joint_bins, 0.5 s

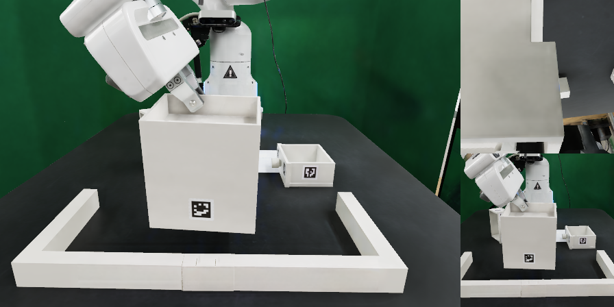R joints -31 24 18 -118 33 125 -76, 553 -56 174, -2 57 -82, -99 10 10, 3. Camera 949 -24 244, -94 2 -33, 2 100 1

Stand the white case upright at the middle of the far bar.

127 139 129 129 129 137 119 0
